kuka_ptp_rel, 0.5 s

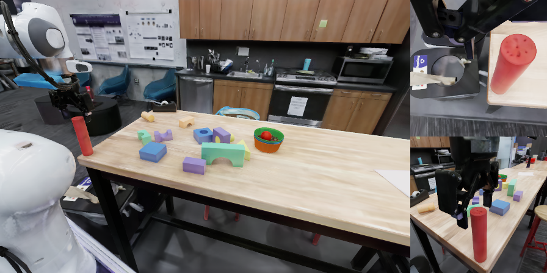R joints 16 -22 30 -146 14 126 22, 287 307 142, -2 1 -100, 23 -97 -2, 88. Camera -39 -380 418, 78 40 -48, 46 -89 1

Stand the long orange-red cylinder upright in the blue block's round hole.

PTP_REL {A1 -0.11, A2 1.00, A3 0.33, A4 -0.66, A5 -0.19, A6 1.54, A7 0.57}
GRIP(67.4)
